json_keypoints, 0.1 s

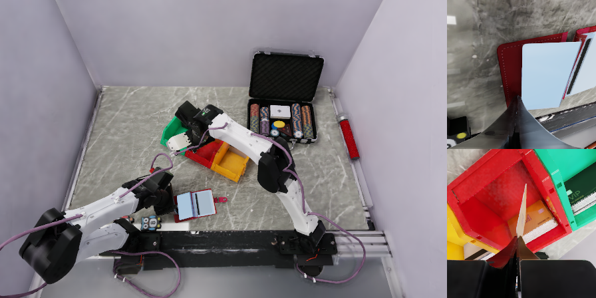R 361 57 121, 24 18 -95, 82 50 30, 1. L 121 163 18, 22 -30 -93, 19 -92 34, 0. Camera -178 11 960, 51 -3 -86, -1 -100 2
{"right": {"points": [331.8, 35.8, 235.4, 352.7, 51.9, 117.9, 369.4, 62.1, 124.1]}, "left": {"points": [95.3, 198.7, 129.3, 123.3, 153.9, 21.1, 119.5, 172.3, 14.3]}}

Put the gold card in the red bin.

{"right": {"points": [334.0, 38.1, 214.1, 356.1, 51.2, 96.4, 372.4, 61.2, 102.3]}, "left": {"points": [95.3, 198.8, 129.3, 123.3, 154.1, 21.1, 119.5, 172.5, 14.4]}}
